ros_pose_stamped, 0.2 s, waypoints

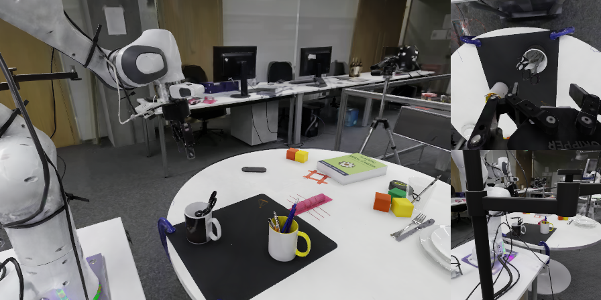R 362 113 280, 11 -14 -98, 6 99 -13, 86. Camera 123 -579 583, 43 82 -37, 88 -48 -2
pose: {position: {x: 0.3616, y: 0.1131, z: 0.2796}, orientation: {x: 0.027, y: 0.996, z: -0.067, w: 0.058}}
gripper: {position: 0.0862}

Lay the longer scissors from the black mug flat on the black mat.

pose: {position: {x: 0.3768, y: 0.1078, z: 0.2463}, orientation: {x: 0.040, y: 0.992, z: -0.088, w: 0.078}}
